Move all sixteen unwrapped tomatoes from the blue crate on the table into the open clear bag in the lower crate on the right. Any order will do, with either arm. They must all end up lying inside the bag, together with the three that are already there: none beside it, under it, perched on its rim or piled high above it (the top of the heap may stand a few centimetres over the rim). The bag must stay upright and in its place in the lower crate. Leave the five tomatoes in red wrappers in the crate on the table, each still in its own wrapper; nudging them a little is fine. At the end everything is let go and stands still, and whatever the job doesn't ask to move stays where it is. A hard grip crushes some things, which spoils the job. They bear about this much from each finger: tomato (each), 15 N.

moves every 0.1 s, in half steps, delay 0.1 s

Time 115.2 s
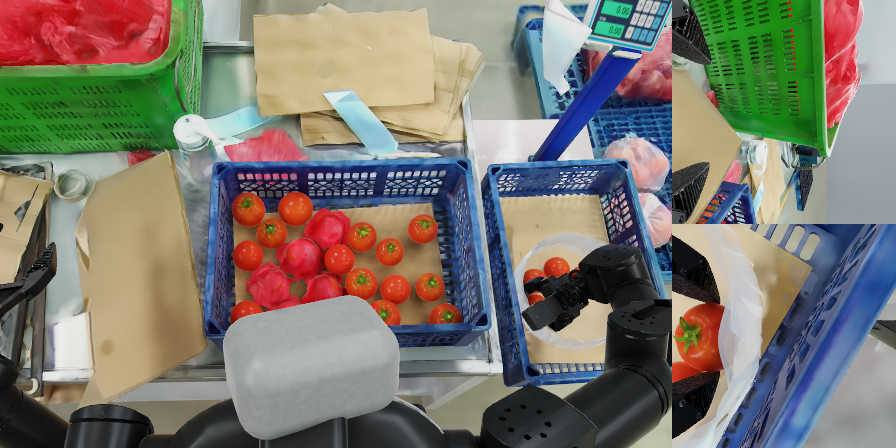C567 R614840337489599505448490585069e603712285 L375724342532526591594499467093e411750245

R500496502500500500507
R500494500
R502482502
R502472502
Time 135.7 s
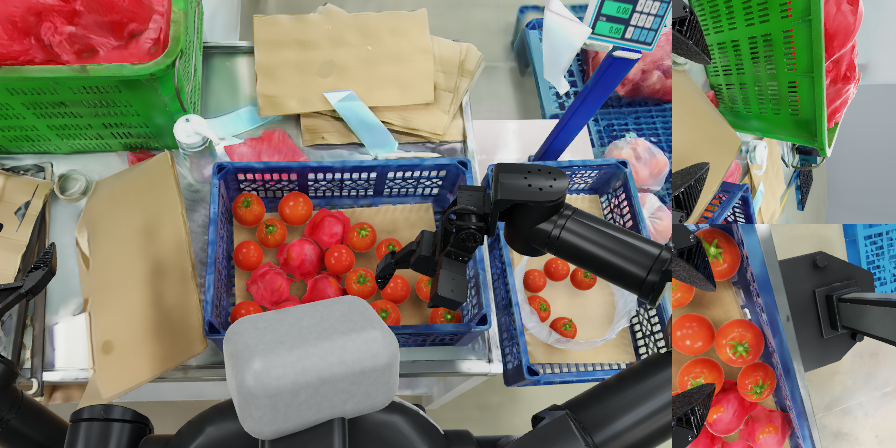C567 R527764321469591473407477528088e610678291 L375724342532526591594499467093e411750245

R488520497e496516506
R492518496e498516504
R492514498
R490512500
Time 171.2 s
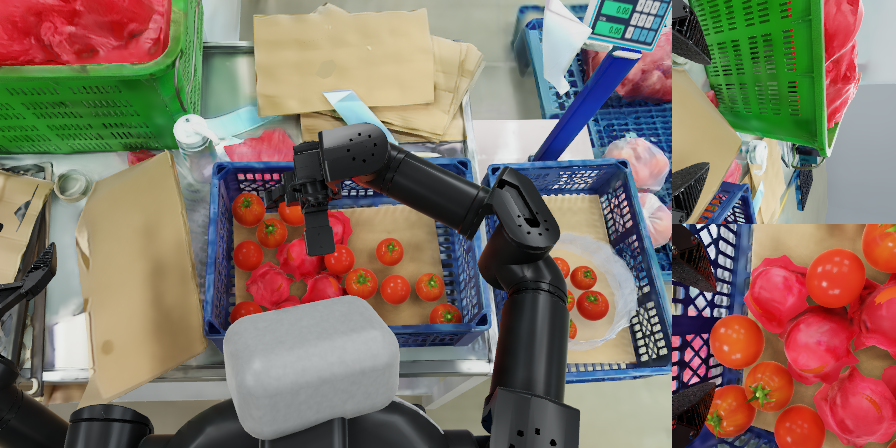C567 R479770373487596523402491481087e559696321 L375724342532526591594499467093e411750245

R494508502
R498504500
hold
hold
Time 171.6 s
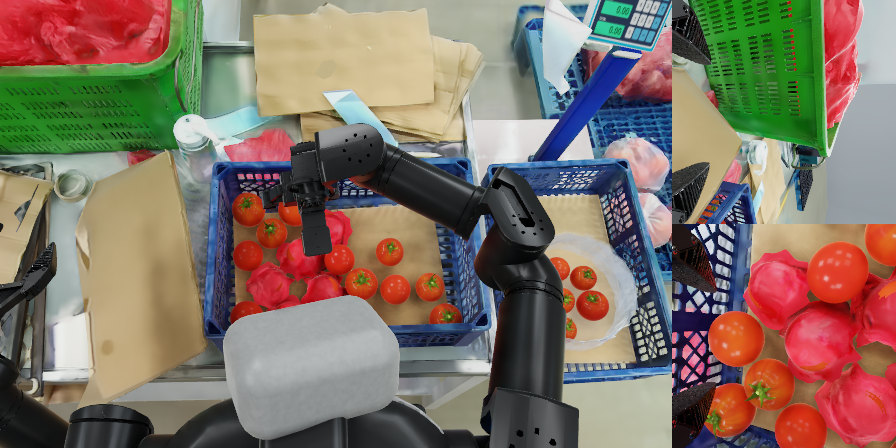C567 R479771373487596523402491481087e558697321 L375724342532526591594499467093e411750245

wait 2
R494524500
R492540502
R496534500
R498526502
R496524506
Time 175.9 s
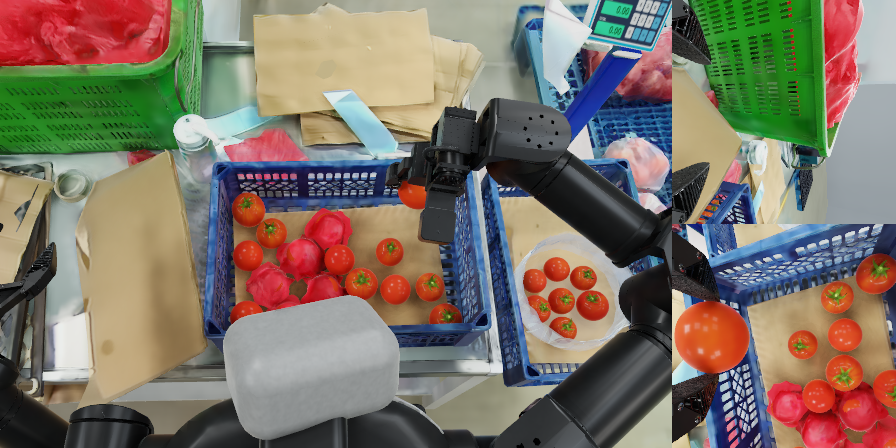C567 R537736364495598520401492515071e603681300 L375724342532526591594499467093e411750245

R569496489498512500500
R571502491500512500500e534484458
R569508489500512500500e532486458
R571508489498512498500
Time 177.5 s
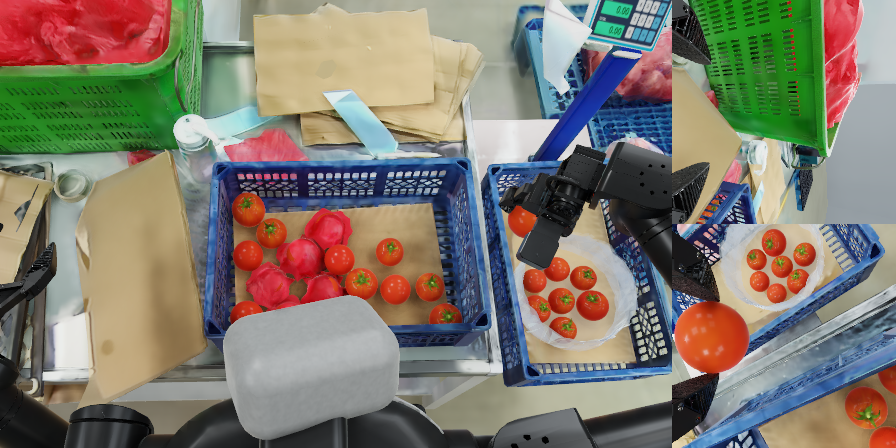C567 R589755357504599517412496548071e619680273 L375724342532526591594499467093e411750245

R557546489500514500500
R557546489498514498500
R557548491498512498500
R554548493500512498500
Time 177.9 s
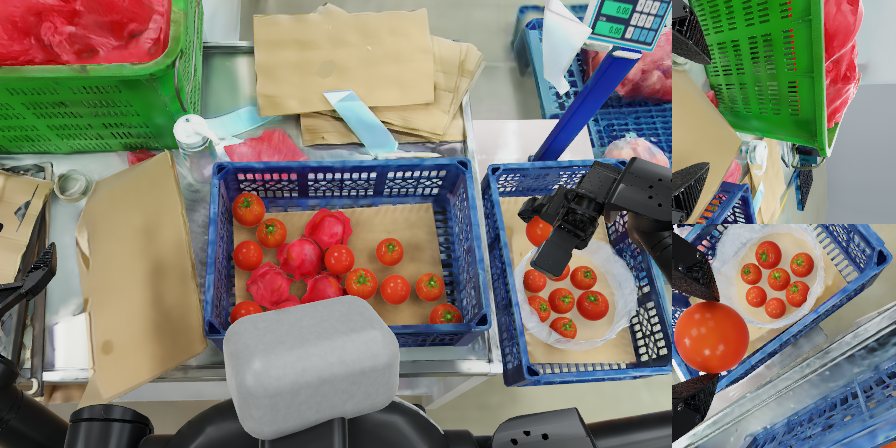C567 R600765355506599516417496555071e620681270 L375724342532526591594499467093e411750245

R555550491498512498500
R553550491498512498500
R550552492500512498500
R546554492500512500500
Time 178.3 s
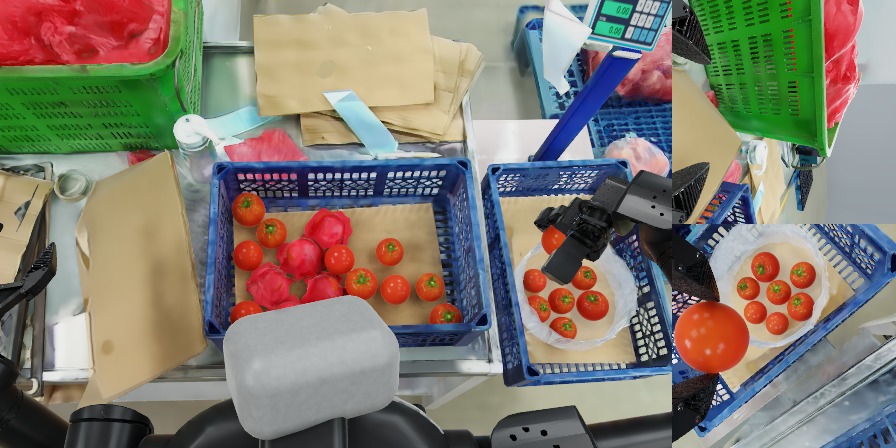C567 R610775354508598516421497562071e620682270 L375724342532526591594499467093e411750245

R546554492498510500500
R548554494498510498500
R544556494500510498500
R544558492500510498500
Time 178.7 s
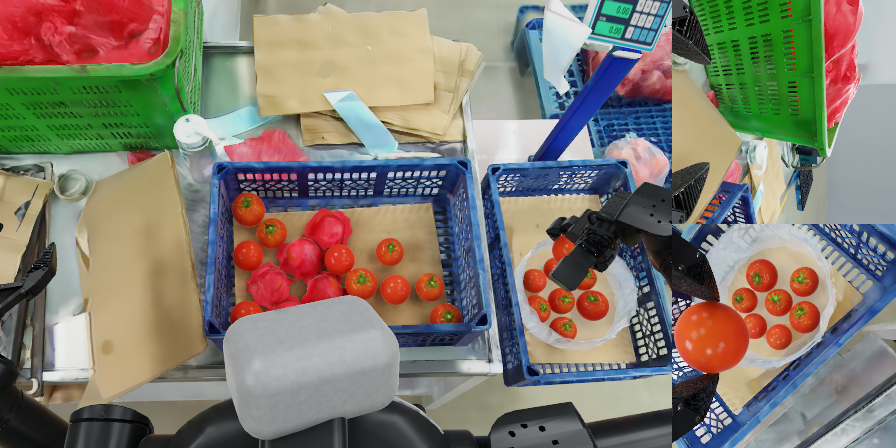C567 R619786353510598515426497567071e619685271 L375724342532526591594499467093e411750245

R542558492498510498500
R542558494498510498500
R540560496500510498500e489532513
R540560494500510498500e487536515
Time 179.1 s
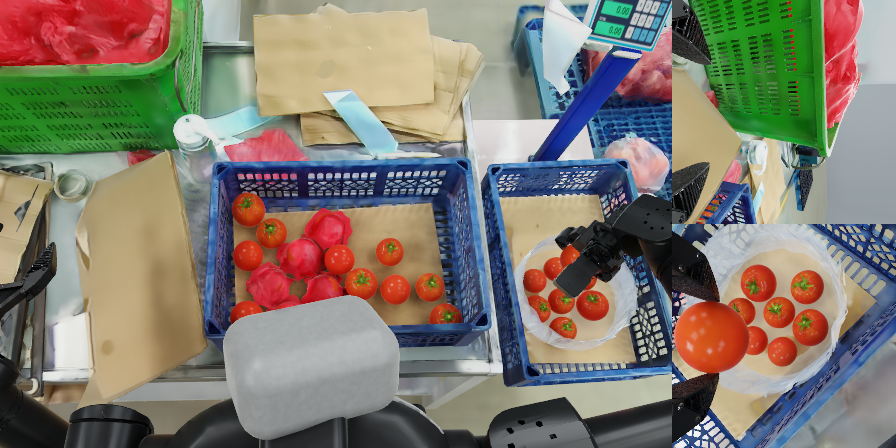C567 R627798352512598514430499572071e617689274 L375724342532526591594499467093e411750245

R534562496500510500500
R534562498500508500500
R530564497
R528564495
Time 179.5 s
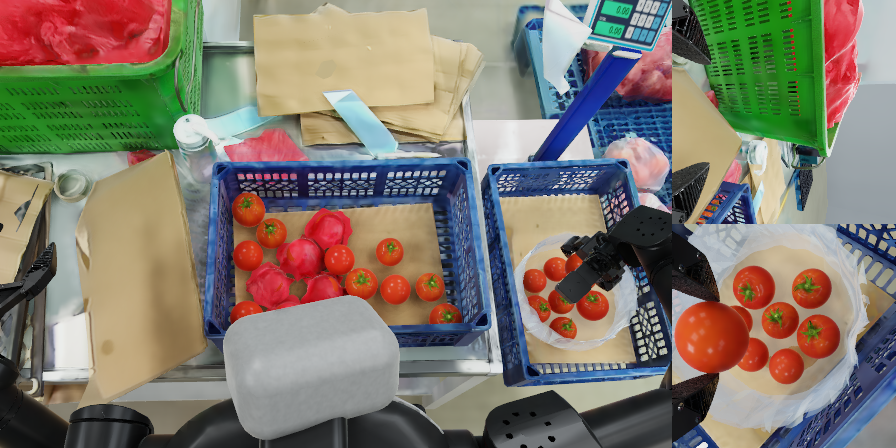C567 R634811351512598514434498575071e614696279 L375724342532526591594499467093e411750245

R516538497
R512532501
R508536506
R506538502
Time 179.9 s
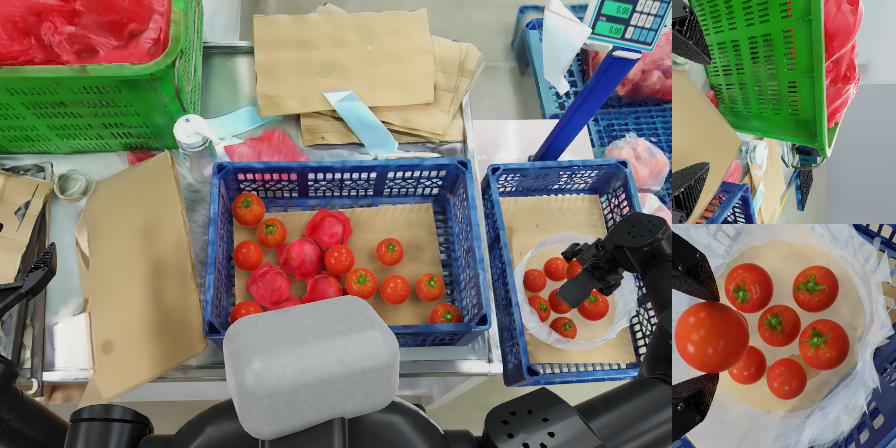C567 R636820351512598513434498575071e610701283 L375724342532526591594499467093e411750245

R506528500
R506520500
R504518500
R504516502
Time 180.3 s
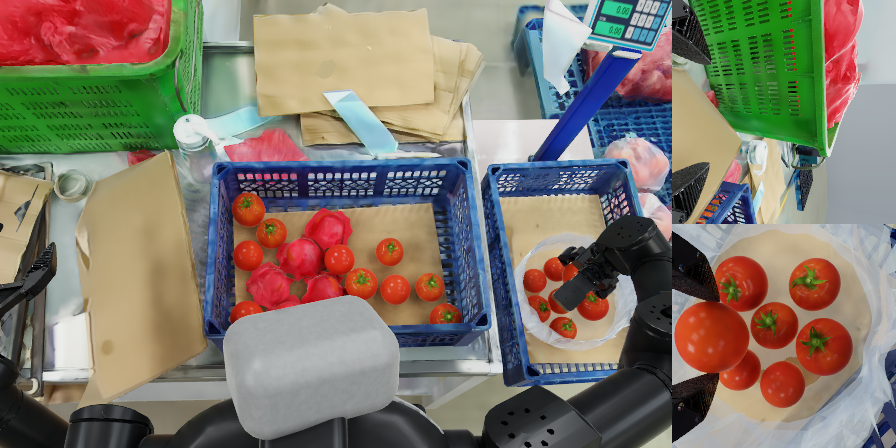C567 R636825352512598513434498575071e606705287 L375724342532526591594499467093e411750245

R504514502
R504514502
R504514502
R504512502
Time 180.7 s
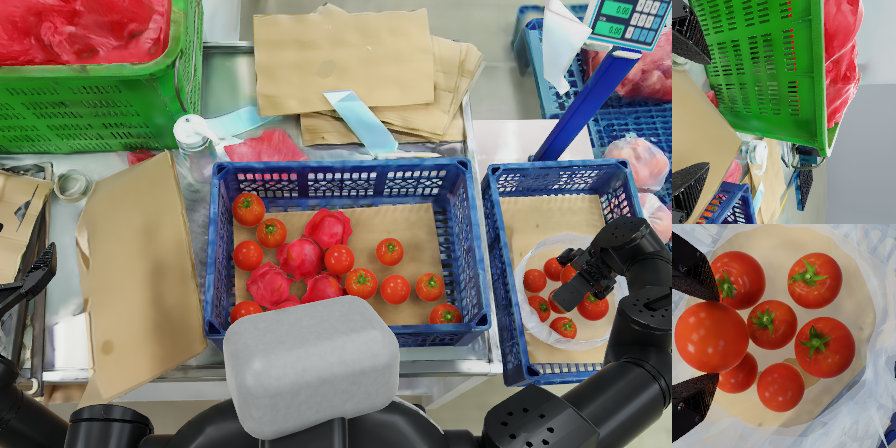C567 R636828352512598513434498575071e602708290 L375724342532526591594499467093e411750245

R506506500
R506502498
R504500496
R504500496
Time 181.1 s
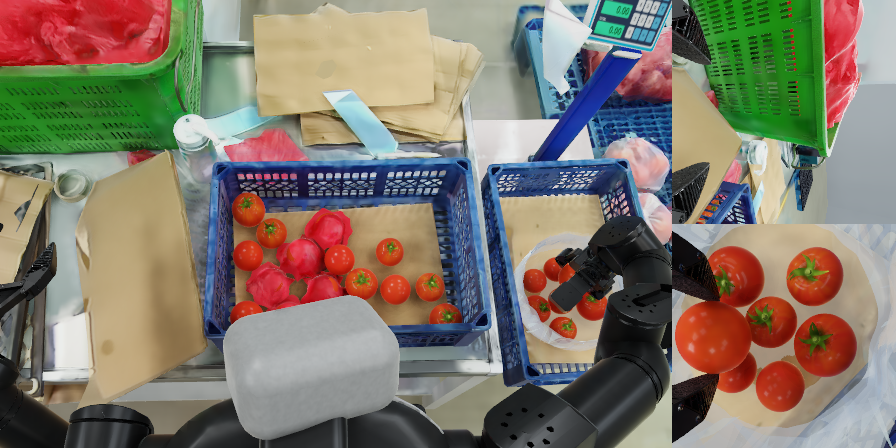C567 R636829352512598513434498575071e601709291 L375724342532526591594499467093e411750245

R504500496
R504500498
hold
hold
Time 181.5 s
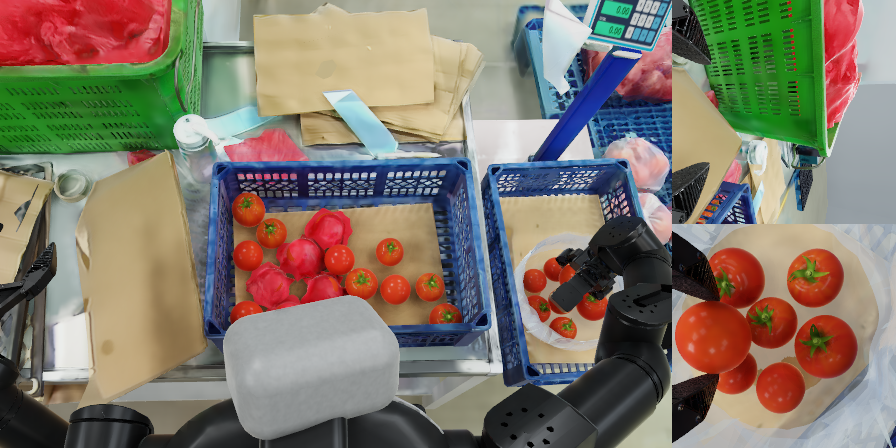C567 R637829352512598513434498575071e601709291 L375724342532526591594499467093e411750245

hold
hold
R500500500500500498514
R500500500500500498510
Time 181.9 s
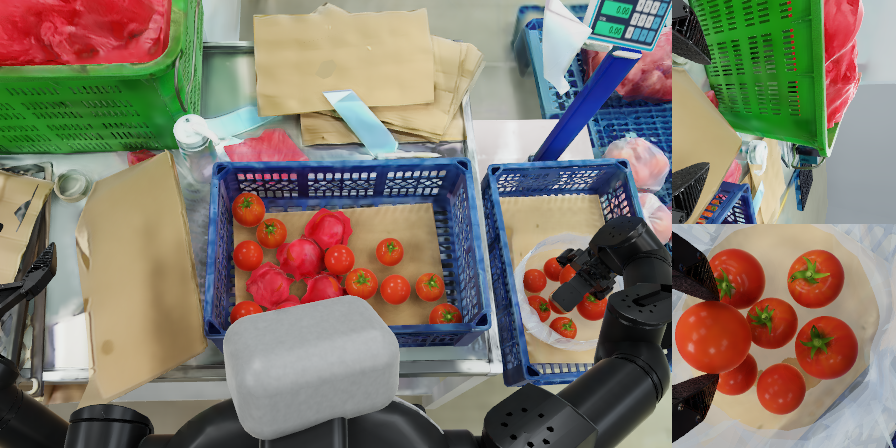C567 R638829352514598513434499575073e601709291 L375724342532526591594499467093e411750245

R496496500500500502507
R496492502
R498480504
R498470504
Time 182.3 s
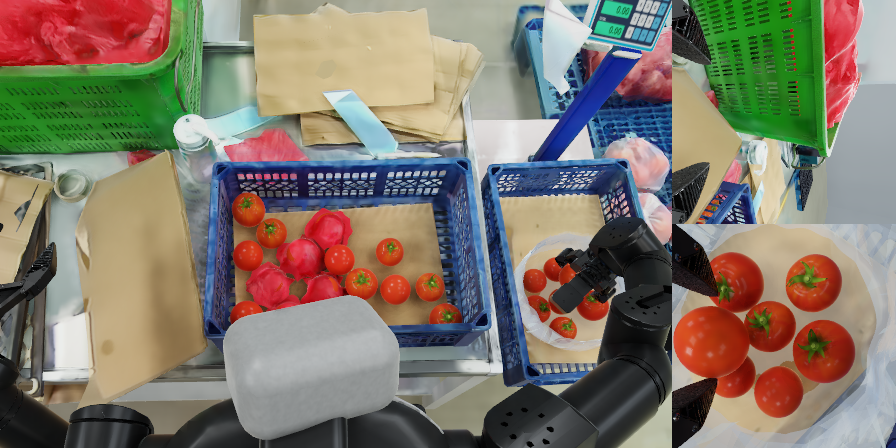C567 R637828351513598512434500575081e604707289 L375724342532526591594499467093e411750245

R494448504
R490430502
R480408497
R470396493
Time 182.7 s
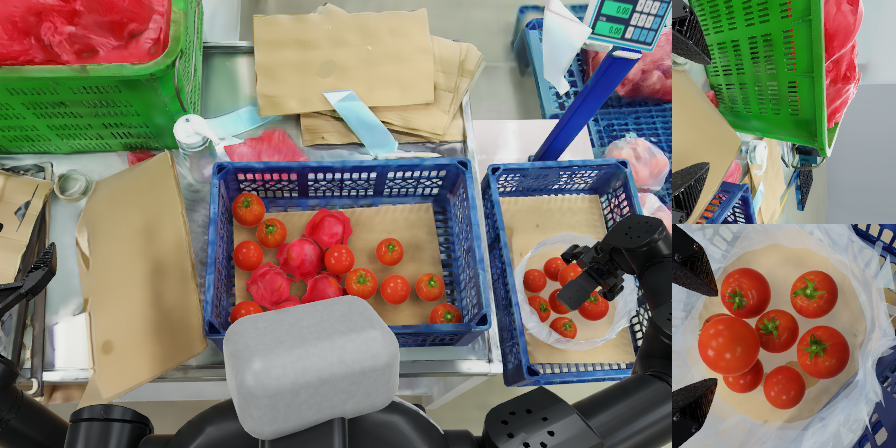C567 R636815349514598511435500576081e612698280 L375724342532526591594499467093e411750245

R460392490
R456392490
R458404492
R464414494
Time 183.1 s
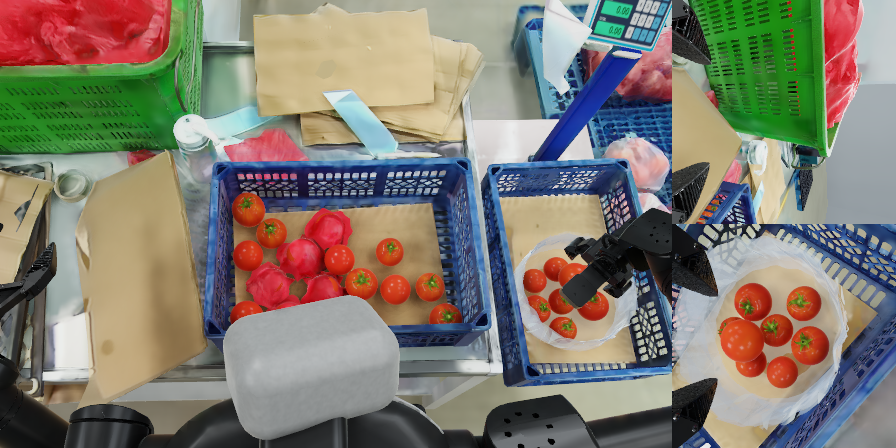C567 R630795346513598512434500575081e619687269 L375724342532526591594499467093e411750245

R472436497
R478450501
R486472501
R492486504
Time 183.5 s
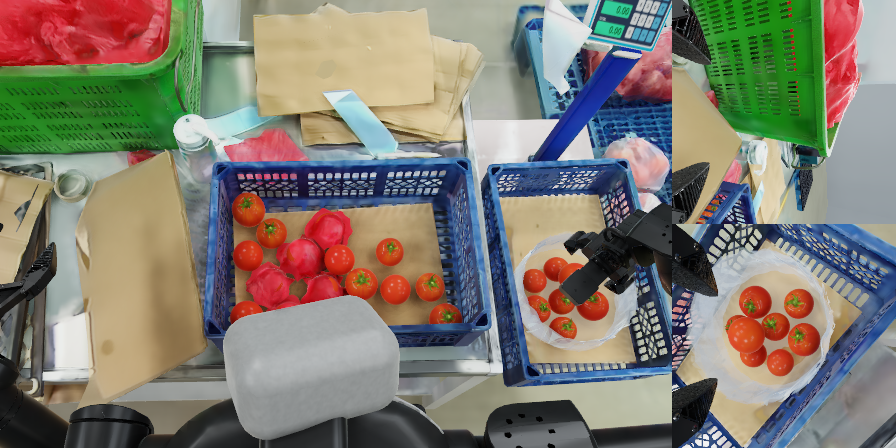C567 R626786345513598513434499575081e621683264 L375724342532526591594499467093e411750245

R496494502
R498496502
R498496502
R498494502
R498496502
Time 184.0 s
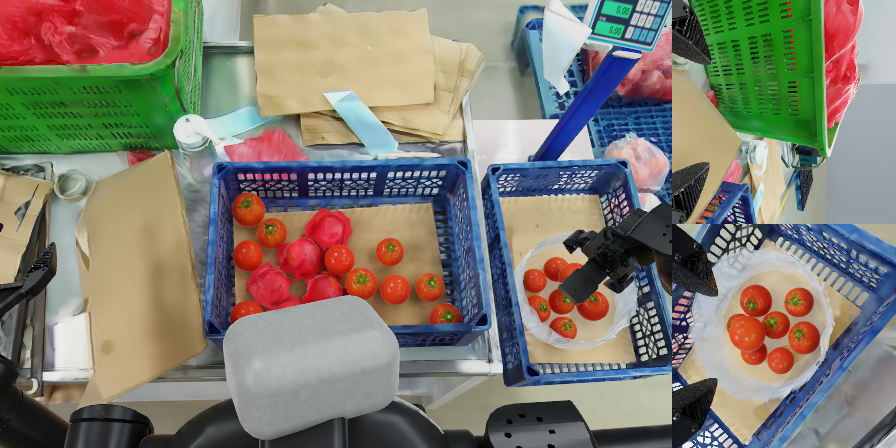C567 R625786345513598513434499575081e621683263 L375724342532526591594499467093e411750245

hold
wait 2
R490488500
R480478499
R462462500
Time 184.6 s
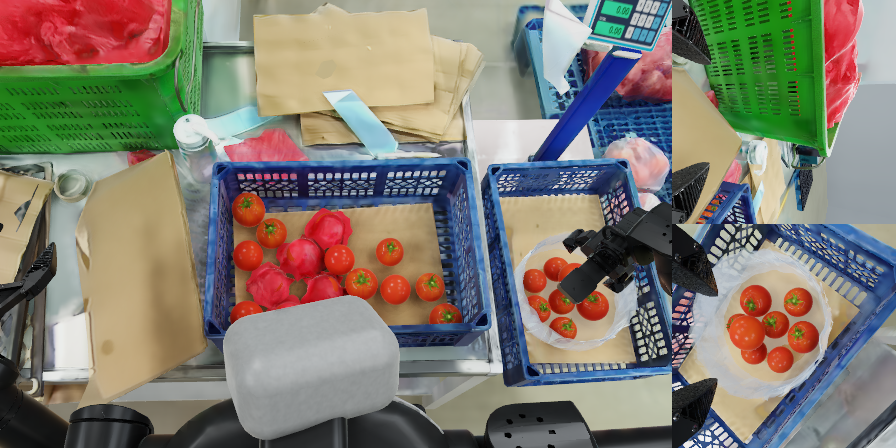C567 R623783345513598513434499575081e621682262 L375724342532526591594499467093e411750245

R452452500500500502500
R432438501498500504500
R422430498498500504500
R412428500498498506500
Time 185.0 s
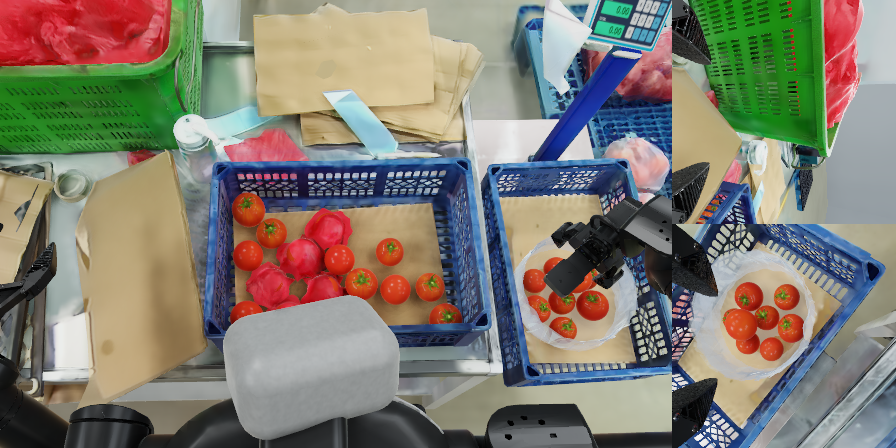C567 R611772344511599510435499576081e622679261 L375724342532526591594499467093e411750245

R412430498498498506500
R418438500498498504500
R422446498498498504500
R428458498498498504500
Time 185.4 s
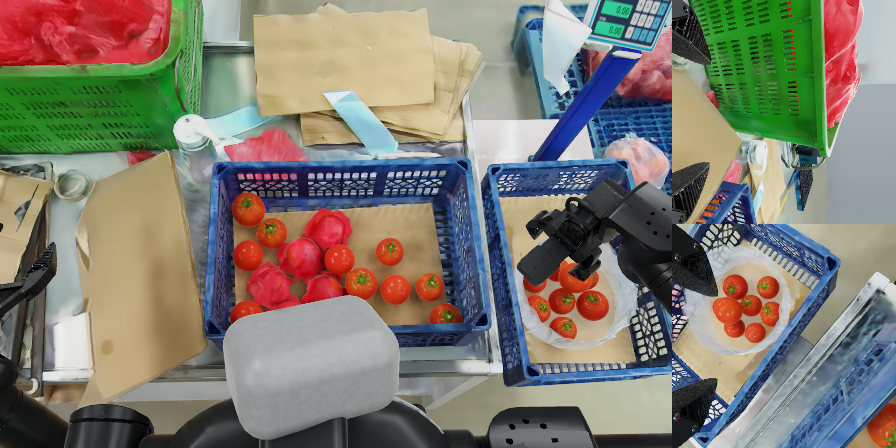C567 R595759343508599508436500576081e622678261 L375724342532526591594499467093e411750245

R432462497500498504500
R434468497498498504500
R432470497498498504500
R430474497498498506500
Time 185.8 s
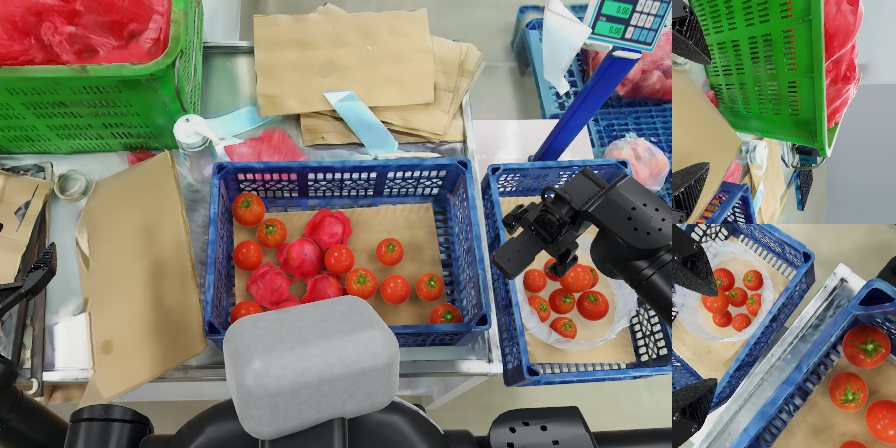C567 R582753342506600506436499577081e621679264 L375724342532526591594499467093e411750245

R430476495498498506500
R430480495
R426484492498496504500
R426492490498496504500
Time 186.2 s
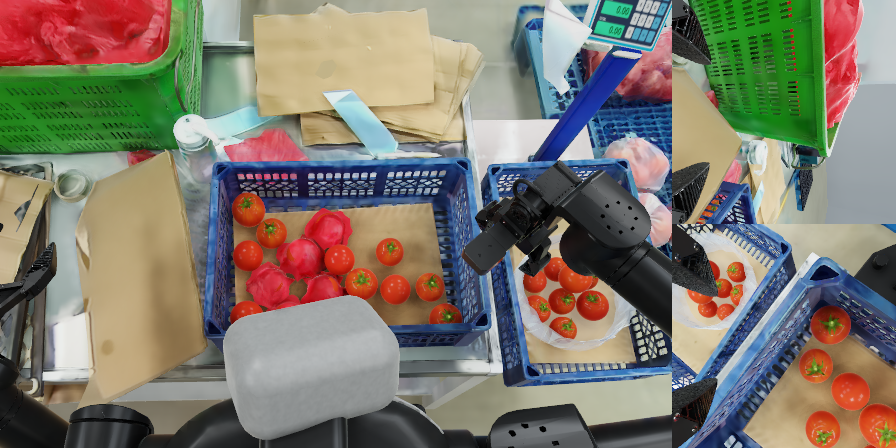C567 R568749340502600504435499576081e619681270 L375724342532526591594499467093e411750245

R428498492498498504500
R428506490498498504500e482528541
R428512490498498504500e480530543
R429522486496498504500
